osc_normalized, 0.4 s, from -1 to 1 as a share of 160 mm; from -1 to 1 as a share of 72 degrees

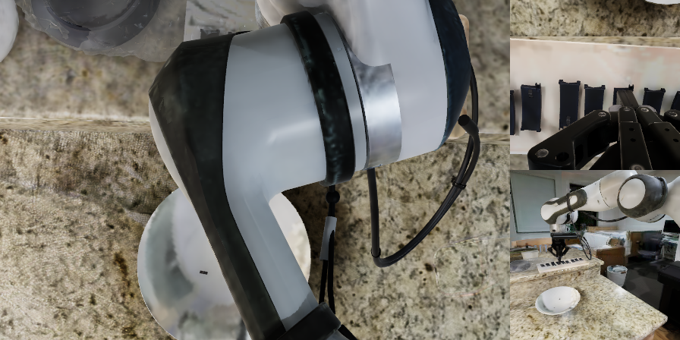R 733 187 156, 0 0 -100, 1 100 0, 2. Camera 554 222 803, 12 1 -99, 3 -100 -1

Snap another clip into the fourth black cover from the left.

[-0.001, -0.001, -0.041, 0.000, 0.000, 0.000, 0.98]
